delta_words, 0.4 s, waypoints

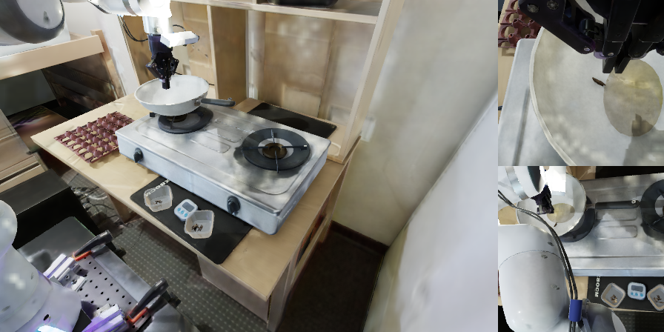R -303 373 881, -6 99 -11, 51 13 85, 7. Camera 624, 0 65 76, 100 1 0

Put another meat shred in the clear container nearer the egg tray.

R right 12 up 7 near 74 tipaway 2 cw 4 tipright 1 close 1
